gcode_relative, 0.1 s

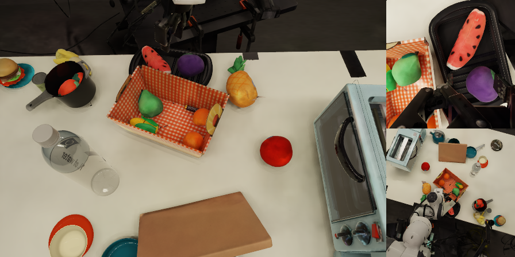R 312 -233 142, -5 -18 -98, -62 77 -11, 61. Camera 806 -366 631, -42 16 -89, 38 92 -2

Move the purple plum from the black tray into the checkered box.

G91 G1 X3.5 Y4.3 Z-0.9 A1.0 B-0.4 C1.8 S61.6
